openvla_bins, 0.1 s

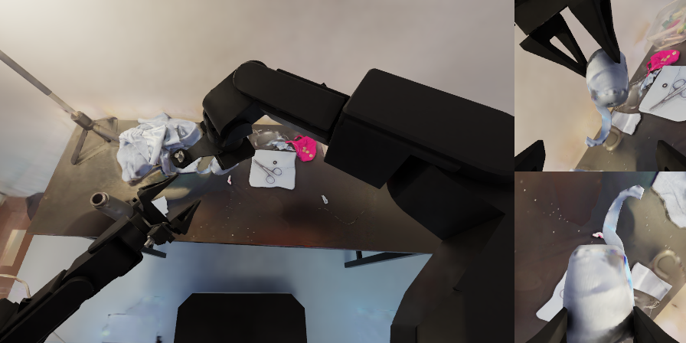R -66 -33 525, -12 34 93, -51 -83 23, 38. L -152 42 503, 65 -65 40, 52 76 38, 71. Camera 659, -2 -43 -90

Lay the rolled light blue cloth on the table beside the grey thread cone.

128 128 128 128 129 127 88 128 128 128 128 128 128 179
